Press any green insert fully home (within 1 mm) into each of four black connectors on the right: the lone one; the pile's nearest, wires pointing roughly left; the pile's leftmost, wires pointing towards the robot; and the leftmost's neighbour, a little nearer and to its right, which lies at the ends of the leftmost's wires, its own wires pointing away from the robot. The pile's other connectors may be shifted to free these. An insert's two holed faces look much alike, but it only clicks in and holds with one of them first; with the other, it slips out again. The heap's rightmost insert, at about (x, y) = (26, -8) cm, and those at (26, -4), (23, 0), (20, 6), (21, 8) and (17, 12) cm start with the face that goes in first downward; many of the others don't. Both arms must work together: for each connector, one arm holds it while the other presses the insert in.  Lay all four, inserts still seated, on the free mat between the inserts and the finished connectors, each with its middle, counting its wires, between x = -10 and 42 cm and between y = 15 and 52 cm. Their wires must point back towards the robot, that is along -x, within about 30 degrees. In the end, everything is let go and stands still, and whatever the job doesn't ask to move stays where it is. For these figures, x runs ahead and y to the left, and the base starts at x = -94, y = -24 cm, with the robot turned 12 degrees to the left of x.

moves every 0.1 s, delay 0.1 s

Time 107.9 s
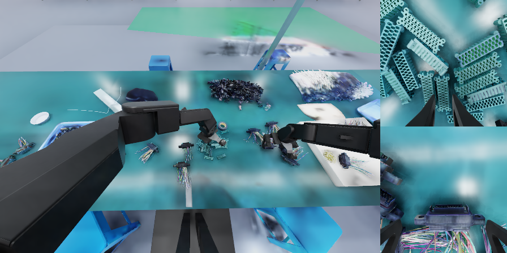C559 R619649304502600494400503507099e634536268 L527652313513599494432505426019e458565304

hold
hold
R497500501501498500500 L500500500499500500500
R495501501502497500500
R495502500503497500500 L499500502499499500500
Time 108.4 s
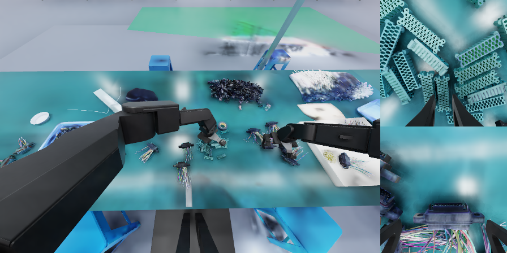C559 R619649305502600496400502507099e633536269 L527652314513599494433504426019e458565304

R496502500502496501500 L500500501
R497502496500497501500
R500501496
R500501496 L501499499
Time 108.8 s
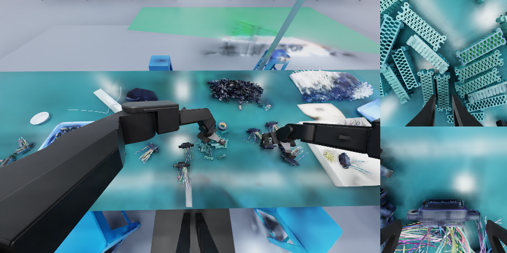C559 R618650306501600499400501505099e633536269 L526653314513599494433504426019e458565304

R500501496 L502499499
R500501496 L501499499
R500500497 L502499499
L501498499
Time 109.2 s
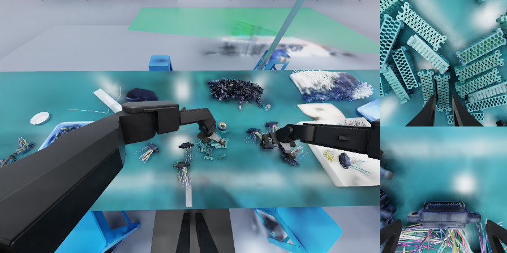C559 R618650305501600499400501504099e633536269 L526653314513599493433504425019e459565304

L501498499
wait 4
R501500500501499500500 L500500499498500499500
R502502500 L500501499497500498500
R502503498501499500500 L498502503498499499500
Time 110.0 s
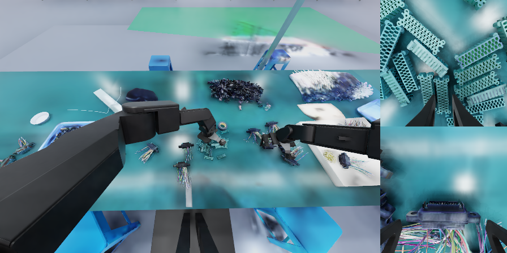C559 R617650305501600499400501503099e633536269 L527653313515599491433503426019e459565304

R502503500 L496502504498498500500
R502502500502499500500 L497502504
R503502501 L498502504499499499500
R503503500 L499502503498499499500
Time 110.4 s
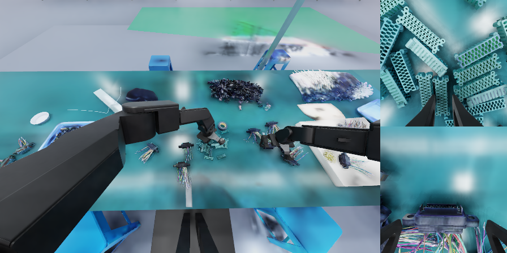C559 R617651305500600502400500501099e633537268 L527653313517598488434502425019e459565304

R503505500 L497503503498498500500
R502507500 L497503503
R500507502499501500500 L497502503499499499500
R498506504 L497503502498499499500
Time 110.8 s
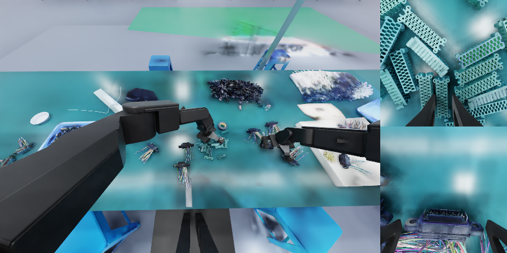C559 R618653305501600501400501502100e633538268 L527654313519597485435501424019e459565304

R499506504 L495504503498498500500
R499504502 L496503504
R500502502 L497501503
R499500503 L498501502
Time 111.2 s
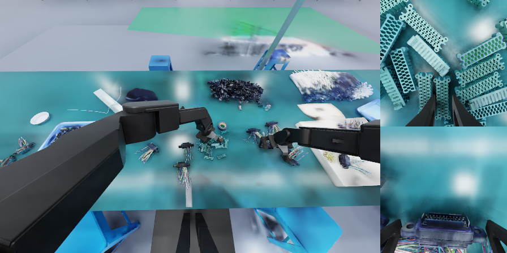C559 R618655305501600501400501501100e632540269 L526655314521596483436500423019e459565304

R498500503 L498500501
R498500503 L498500501
R498500503
R498499502
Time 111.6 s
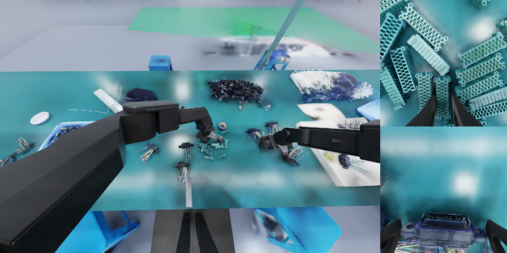C559 R618655305501600501400501502100e632540270 L526655314520596483436500423019e459565304

hold
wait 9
R501499503 L500500501
R501499505
R500499505
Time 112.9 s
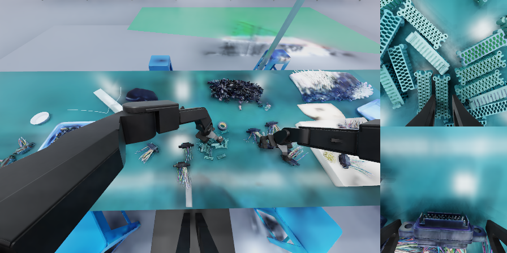C559 R618655306501600501400501502100e632540270 L526655314520597484436500423019e459565304

R500499504 L502498499
R500499502500500500460 L502498499500501500480
R501499502500500500460 L502498499500501500480
R500498502500500500460 L502498499500501500489
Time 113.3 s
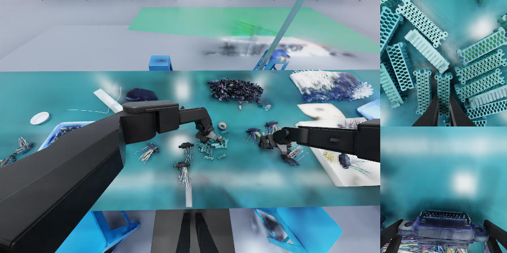C559 R618656306501600501400501502093e631540270 L526656314519597484436500423012e459565304

R501498502500500500460 L501498501500500500489
R500499501500500500460 L499499501500500500489
R501490499 L500496502
R500480498 L500493503
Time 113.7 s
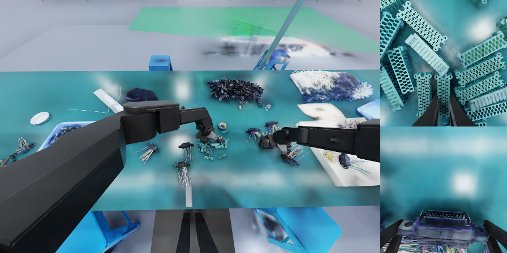C559 R618656306500600501400500502093e632539270 L526655314520597483436500423012e460565304

R496466498500501500490 L500491503
R497458497500503500490 L502490503
R488449497498506501490 L501480504500498498490
R477443498496508502490 L501470504499497498490
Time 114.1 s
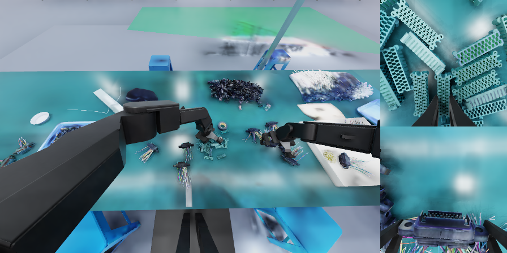C559 R615645305501600497400502506093e634534268 L526655313518597483436498423012e458565304

R460452501493514508490 L495466506495488495490
R453466499489520511490 L487469508492479494490
R454482496485522511490 L477472508490473494490
R449489499485522513490 L476474502488471493490
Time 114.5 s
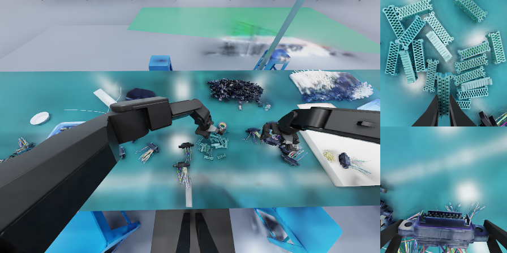C559 R602630303489598482406495534093e635528267 L524643316526594480454493411012e448565303

R450492501486522512490 L479475497487472492490
R458496497484524511490 L481472497487473492490
R460497495483524511490 L481470499488472493490e454514472
R460496498484525510490 L480468499488472493490e456514469
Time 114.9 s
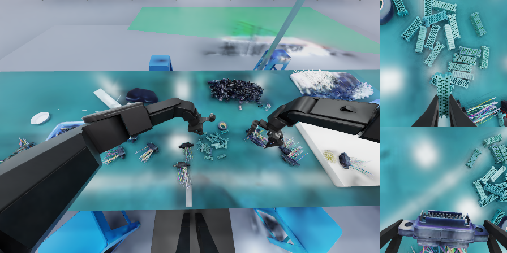C559 R582626302465589470422490562093e632533272 L516636318541589478490480403012e431569298

R456496500485525511490e494532495 L482468496488472491490
R453497501486525512490e495537490 L481468498489473492490
R442499506490526513490 L481466498489473492490
R437501512495525511490 L481467498489473492490
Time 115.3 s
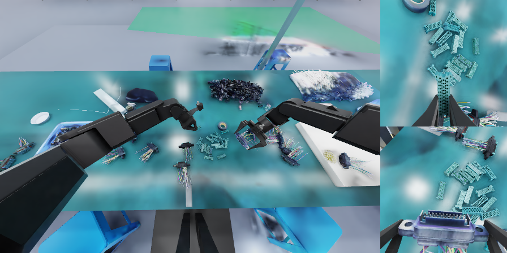C559 R563624301439573469452497588093e629545271 L508626320556581484530462412012e416574287

R432501514497524511490 L482468496489473492490
R431502512498522511490 L484469496489473492490
R431502509498521511490 L490472494489473492490
R429499506498520511490 L495474493489473492490
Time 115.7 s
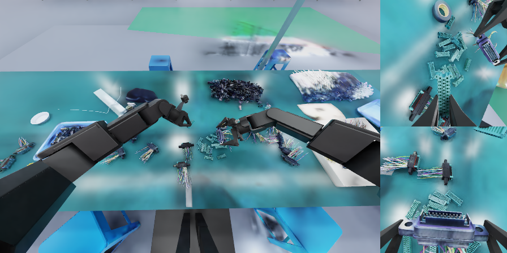C559 R533625310420560496493497600093e622562269 L500616321567574498562443446012e406577274

R443497501498513509490 L500477490489473492490e502522471
R458495498499508508490 L502479490490474492490e509525471
R482496501500505504490e491514492 L514488487494481492490
R495497498e497507493 L523496484496489494490
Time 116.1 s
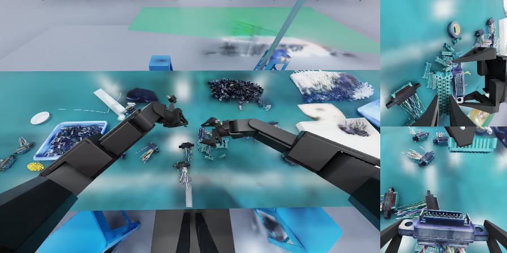C560 R513622310415551511513499599093e614571265 L497609318569571515572433484012e406582262

R500497498 L522506485498495497490
R501498498 L520509487
R501498498 L511505490
R501498498 L505502493
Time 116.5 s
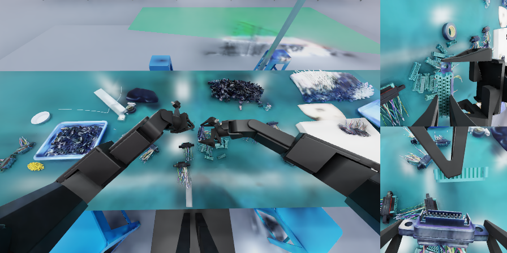C560 R512622310414550512514500599093e613573264 L504612313570569519571430491012e411588258

R501498498 L500498498
R501499498 L500498498
L500498498
L500498498
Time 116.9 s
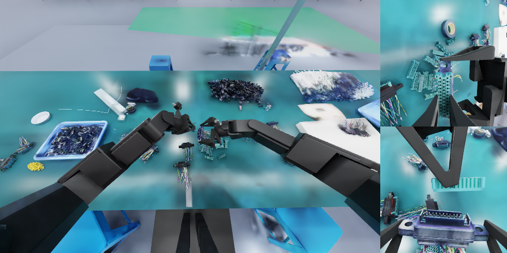C560 R512621310414549512514500599093e613573264 L505612313570569518571430491012e412589258

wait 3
L500498500
L500498500
L500498500
L500498500
L503500496500501500490
L506501493
L507503491499502500490
L507501493
L507501496499502500490
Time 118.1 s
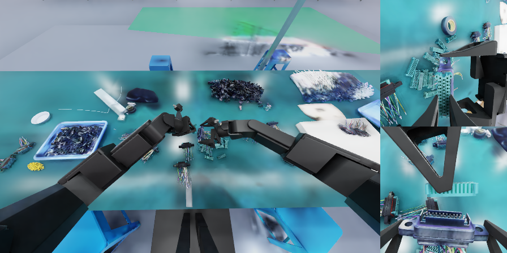C560 R512622310414549512513499599093e613573264 L506613311570569518571430491012e412589257

L508503496
L507503497
L505503499
L503504499
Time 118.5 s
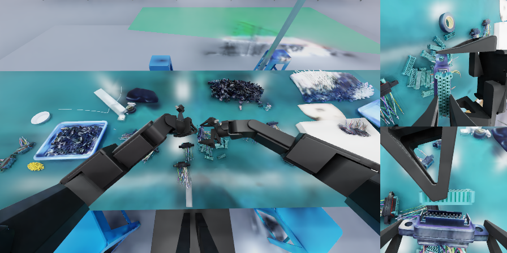C560 R512622310414549512513499599093e613573264 L507614309571569516570430490012e413590257

L504504498
L504505498
L504505498
L503505499
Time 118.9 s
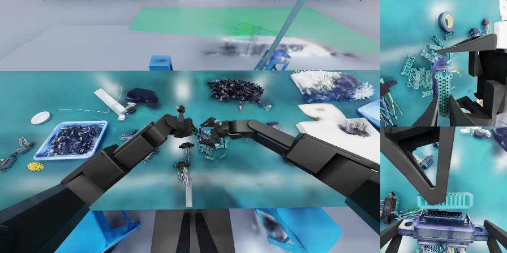C560 R512622310414549512513500599093e613573264 L508614309571568517570430490012e414590257

L502505499
L502504500
L502504501
L501503501
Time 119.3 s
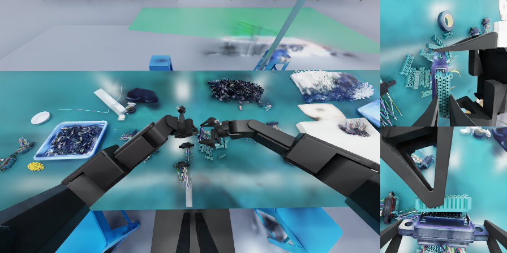C560 R512622310414549512513500599093e613573264 L509614308571568516570430489012e414590257

L499502501
hold
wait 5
L499500501
L500500501
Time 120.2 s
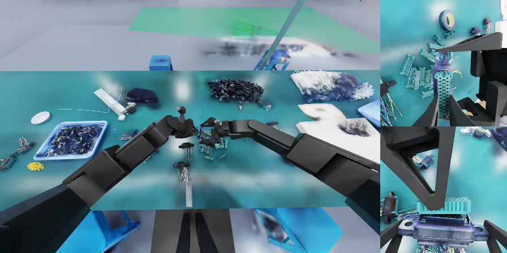C560 R512622310414549512513499599093e613573264 L509615309571569516570430490012e414590257

L500501501
L501500500
L502501500
L502500500
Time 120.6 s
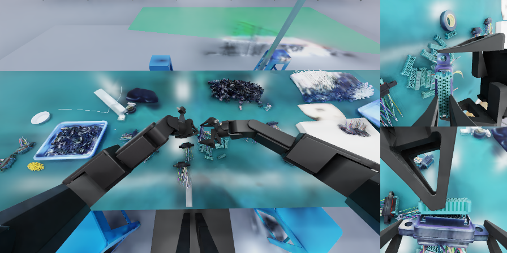C560 R512622310414549512513499599093e613573264 L509616309571569516571430490012e414590257

L503500500
L504501499
L504502499
L505502499500501498490
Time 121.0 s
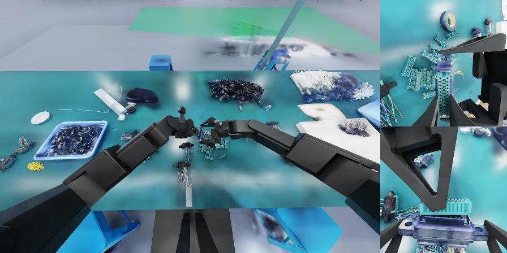C560 R512622310414550512513499599093e613573264 L509616309570569516571430490012e415591257

L505502498499501496490
L504503498498500499490
L503503498498500501490
R499497501 L503501499500500504490
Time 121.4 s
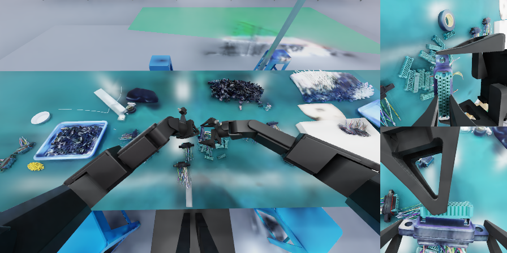C560 R512622310415551512514500599093e613573263 L510617309572568516569429489012e415591256

R498497501 L503501499501500506490
R497496501 L502499498500501502490
R497494501 L501496499499501497490
R497494501 L500496500499501497490
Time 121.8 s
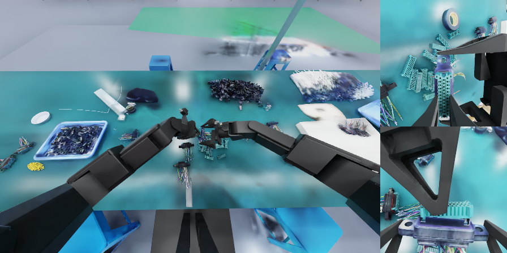C560 R513623309415551512514500599093e614573263 L511618308569571516572432490012e416591258

R498496502 L499497501
R498498501
R498498500
R498498500
R498498500
